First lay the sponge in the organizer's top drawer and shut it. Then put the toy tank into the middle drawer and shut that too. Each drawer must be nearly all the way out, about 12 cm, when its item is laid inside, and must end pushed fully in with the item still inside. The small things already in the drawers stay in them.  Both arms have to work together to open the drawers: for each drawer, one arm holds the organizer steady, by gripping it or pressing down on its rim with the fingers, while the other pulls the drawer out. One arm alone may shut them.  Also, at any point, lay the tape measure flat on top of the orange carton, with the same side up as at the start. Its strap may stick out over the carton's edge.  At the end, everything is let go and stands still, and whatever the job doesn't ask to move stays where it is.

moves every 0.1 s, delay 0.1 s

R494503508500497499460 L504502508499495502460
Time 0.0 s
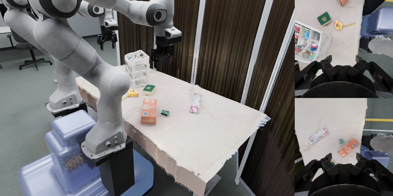C529 R517585482501600503425503433085e428502401 L429586575498600500427498431085e344502494

R488507517501495497460 L509504516499491503460
R475513533501491495460 L518508532498484507460
R468517541501488493461 L524510541499478509460
R463519548501486492470 L529512548499475510463
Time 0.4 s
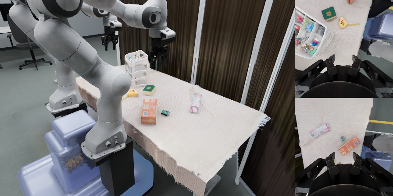C529 R511588491506600504433507426059e429502401 L433589583493600497442493419057e354498502

R463521550501486492479 L530512550500473511473
R464522551501485492488 L528512551501473512482
R463521553500485492500 L529512551502473512492
R464520552499486492500 L530512551503473512500
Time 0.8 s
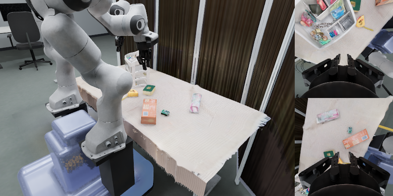C529 R493598514517598509456516412033e433499407 L446595605478597492485488402025e380497528

R464520552499486491500 L530512551504473513500
R465520553499486491500 L528512548505475512500
R464520552498486491500 L526513543505477511500
R465519553497486491500 L517508529504484508500
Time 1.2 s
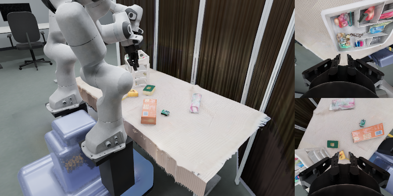C529 R476606535527596512479518404033e441496424 L457601625467593488524496403025e397506548

R466519554497486490500 L512504520503490506500
R466520554497486490500 L505501509502495502500
R467521554497487490500 L501500503
R470520557497488490500
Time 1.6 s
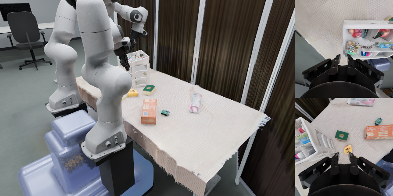C529 R461614557537592514502515401033e452498447 L460602630463592487533500405025e403512555

R473520559496488489500
R480520563496488489500
R486519565496489489500
R496517562496490490500
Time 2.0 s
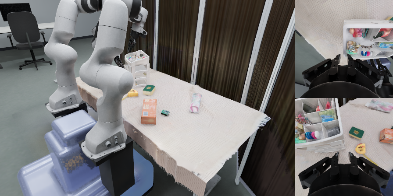C529 R452622578546587517520508402033e464509471 L460603630463592487533500405025e403512555

R500515557496491491500
R503509541498494494500
R503506528498497496500
R502502511499499497500
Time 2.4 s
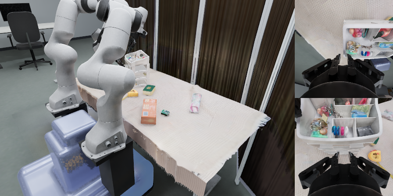C529 R452628598553583518531501405033e464523488 L460603630463592487533500405025e403512555

R500500505
hold
R502500500
R503500500
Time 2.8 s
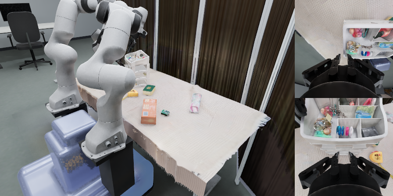C529 R452628600554582518532500405033e463526490 L460603630463592487533500405025e403512555

hold
hold
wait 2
L498506499
L496512498
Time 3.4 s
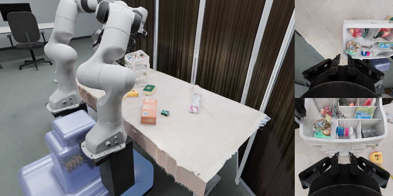C529 R452628600555582518532500405033e463526490 L460603630463592487533500405025e403511555

R503502502500499501500 L494516498
R507505505499499502500 L494515498
R511504505 L495511498
R510503505 L496509498
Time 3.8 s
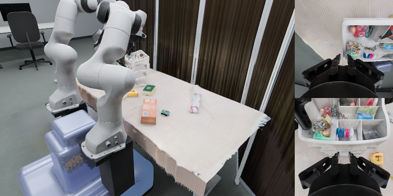C529 R455629601553583518532500405033e464526490 L457609629463592487532499405025e403511555

R506500503 L498505500500500501475
R504500503 L499501501500500501475
R503500502 L500500501501500500478
R501501502 L500500501501500500488
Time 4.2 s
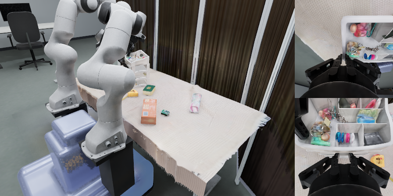C529 R457629602553583518532500405033e465526490 L457610629463592487533500405005e403511555

R500501501500500501527 L500501500500500500495
R500501501500500501527 L500501500500500500495
R500501501500500500525 L500501500500500500495
R500500502500500500517
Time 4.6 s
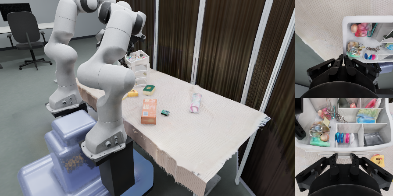C529 R457629601553583518532500405048e466526490 L457610629463592488532500405005e403511555

R501499502500500500507
R500498502500500500507
R493498499500500501507
R486498497500500502507
R471499492499500504507
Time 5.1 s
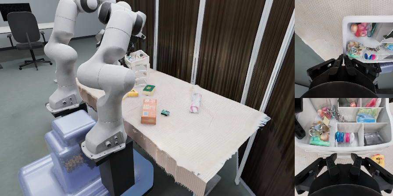C529 R456630601552583518532500405053e465526490 L457610629464592488532500405005e402511555

R461499488499500505507
R456499486498500506507
R457499487498500506507
R460499487498500506507
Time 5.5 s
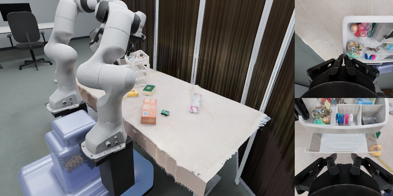C529 R441630596546587515532500405053e462525490 L457610629464592488532500405005e402511555

R461499488499499505507
R470499490499499504507
R480499494500499503507
R492499498500499501507
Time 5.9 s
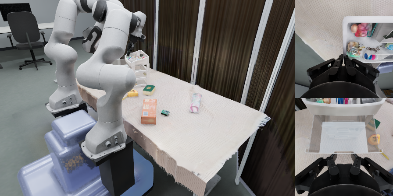C529 R428630592541590513532500405053e459525489 L457610629463592488532500405005e402511555

R497499500500499500507
R498499500500500500507
R499499500500500500507
R499499500500500500507
R499499500500500500507
R499499500500500500507
R499499500500500500507
R500499501500500500507
R500499501500500500507
R500499501500499500507
R500499501500499500507
R500500501500499500507
R500500501500500500496
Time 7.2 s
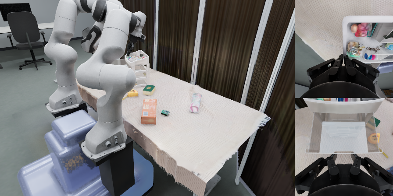C529 R426630591540591513532500405053e459524489 L457610629463592488532500405005e402511555

R500500500
R499500500
hold
R494502497
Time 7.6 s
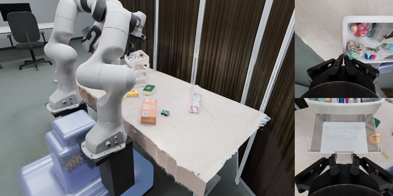C529 R426629591540591513532500405049e458524489 L457610629463592488532500405005e402511555

R488502495
R486505490502495501500
R489507488503490502500
R499519471502486502536
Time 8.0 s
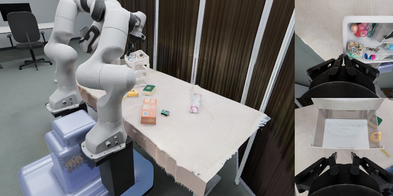C529 R421629590539591517537502407049e458523488 L456610629463592487532500405005e402511555

R504527459500485502536
R509532449498484500533
R514530448497484498524
R525522453496483497516
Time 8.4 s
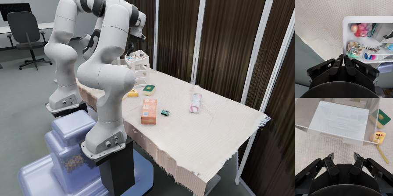C529 R423641572533591525560501420078e462515480 L456610629463592487533500405005e402511555

R532518457496483498507
R547513462495481498500
R556512464495479498500
R562511473495482499500
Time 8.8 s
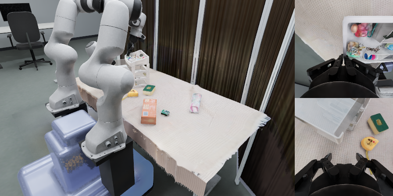C529 R440647557529592528581493441085e467509472 L456610629463592487533500405005e402511555

R563509482496486501500
R564505495498490502500
R565502500500492503500
R566500504502493503500
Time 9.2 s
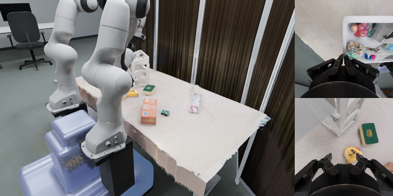C529 R468648555522593530590493456085e476508466 L456610629463592487533500405005e402511555

R564501507503494503500
R559504508503495503500
R554505506503495503500
R537504503502497502500
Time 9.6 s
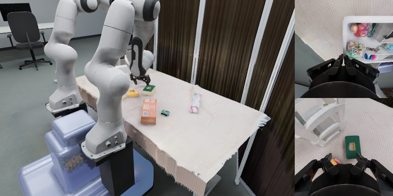C529 R491648558517592536593498463085e485510464 L456610629463592487533500405005e402511555

R524503501501498502500
R506503500
R500502499
R498503497
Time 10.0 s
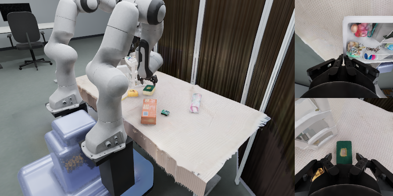C529 R500648559514591538594500466085e490513463 L456610629463592487533500405005e402511555

R498503497
R499502497
R499502497
R499502497
R500501498
hold
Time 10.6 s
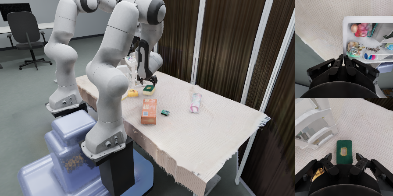C529 R499649558514592538594500465085e491513463 L456610629463592487533500405005e402511555

hold
hold
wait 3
R501509503
R503517506501501500500
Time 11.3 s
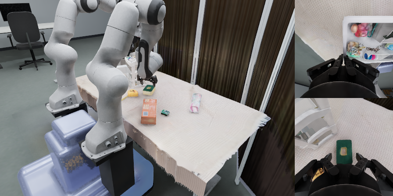C529 R500649558514592538594500465085e491514464 L456610629463592487533500405005e402511555

R504523510
R505522511
R503514508
R502510506
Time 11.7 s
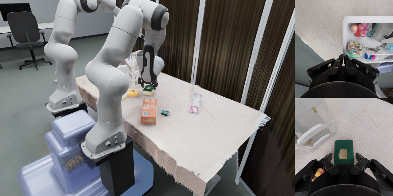C529 R501658561514591538593501465085e495519469 L456610629463592487533500405005e402511555

R501504503500500499460
R501501502500500499460
R500499501500500500460
R500498500500500500460
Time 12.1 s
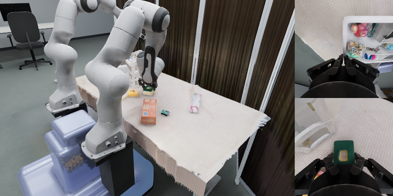C529 R501659562514591538594500465068e496521470 L456610629463592487533500405005e402511555

R500498500500500500460
R500499499500500500460
R500500500500500500460
R500500500500500500460
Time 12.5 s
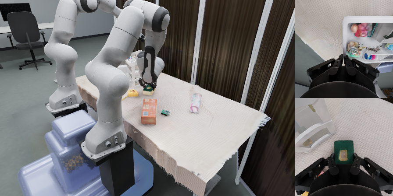C529 R501659562514591538594500465055e496521470 L456610629463592487533500405005e402511555

R499492500499497498490
R498484499498493495490
R492470497498490493490
R487463495498488491490
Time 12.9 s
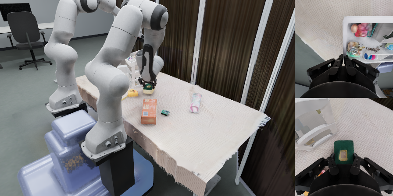C529 R501654562516591538596495472055e492517468 L456610629463592487533500405005e402511555

R479453492500488491490
R474446490501490491490
R468443487503491492490
R466445487503491492490
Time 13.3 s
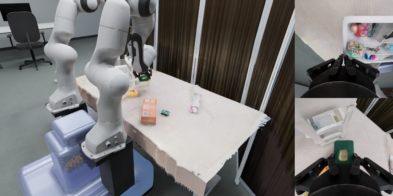C529 R490631559522588543598481489055e474503455 L456610629463592487533500405005e402511555

R463450489504490492490
R461452491504491491490
R458455496504491492490
R457457501504491492490
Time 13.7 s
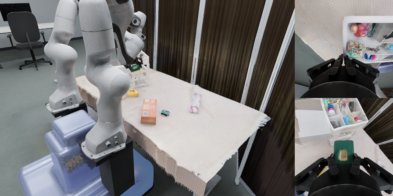C529 R474611556526581552595469502055e454496440 L456610629463592487533500405005e402511555

R462469510503492495490
R468479515501493497490
R470492525498492500490
R467497533496492501490
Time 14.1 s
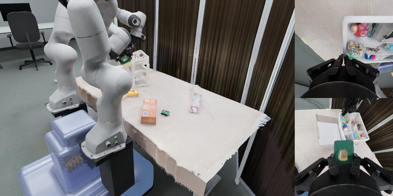C529 R459601562523579557592464512055e447495435 L456610629463592487533500405005e402511555

R466506545494491504490
R466511552492491506490
R476515551491493507490
R483516546491494506490
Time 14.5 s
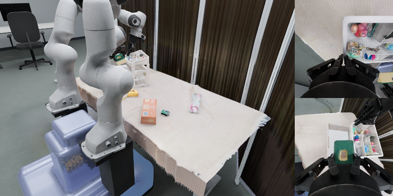C529 R447604578512585552592471525055e455497448 L456610629463592487533500405005e402511555

R492510532494496505490
R497507522496498504490
R500502508
R499500502
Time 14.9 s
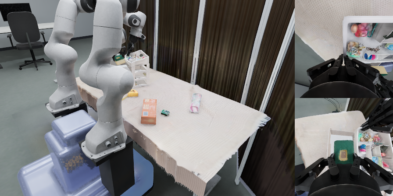C529 R444609590505589545593479532055e462503462 L456610629463592487533500405005e402511555

R498500499
hold
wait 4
R500511503
R501522506
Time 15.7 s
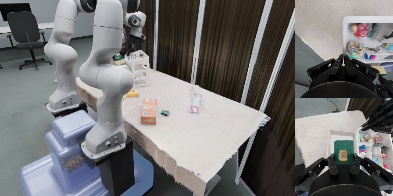C529 R444609590504589545593479532055e463504463 L456610629463592487533500405005e402511555

R500532509
R501532511
R501521508
R499512506
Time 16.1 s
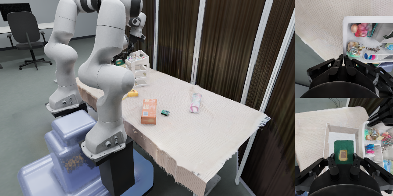C529 R444621593504589545593480532055e465508470 L456610629463592487533500405005e402511555

R499504503
R499502502
hold
hold
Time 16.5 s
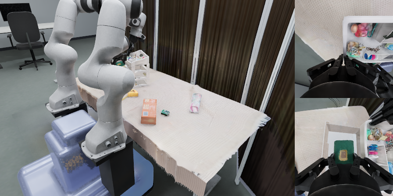C529 R444622593504589545593479532055e465509472 L456610629463592487533500405005e402511555

hold
hold
hold
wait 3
R500500500500501500520
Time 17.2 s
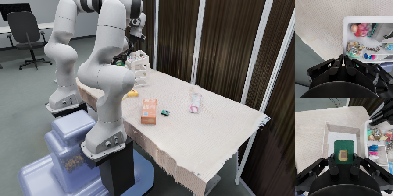C529 R444623594504589545593479532055e465509472 L456610629463592487533500405005e402511555

R500499500500500500520
R500499500500500500520
R501499499499500500514
R500490494499500500505
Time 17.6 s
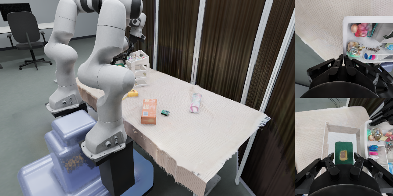C529 R444623594505589545593479531075e465509471 L456610629463592487533500405005e402511555

R499481490
R499478488500503500500
R499483488500505501500
R495491493500511503500
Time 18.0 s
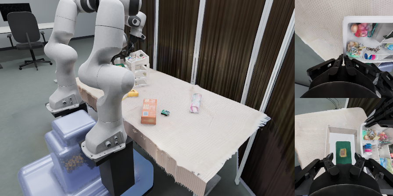C529 R444616591505589545593479529075e463506467 L456610629463592487533500405005e402511555

R493494495500517505500
R482495495502523507460
R472495495505526508460
R466495494508527508462
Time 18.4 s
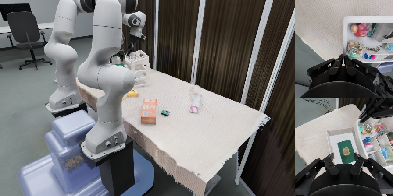C529 R438613589509589545599489502067e459504464 L456610629463592487533500405005e402511555

R478497496506516505471
R479496497507516506480
R489498499505513505489
R478499497506517506500
